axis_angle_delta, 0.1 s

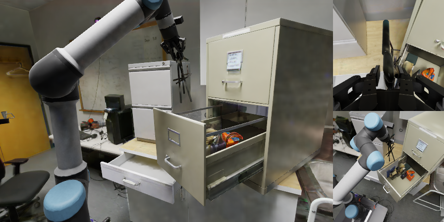R 562 -142 674, 57 -2 -82, -3 -100 0, 30. Camera -202 -540 591, 82 52 -22, 52 -85 -5

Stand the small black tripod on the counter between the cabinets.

position: 1.8 5.2 3.4; rotation: 0.00 0.00 1.00 10.5; gripper: 0.0
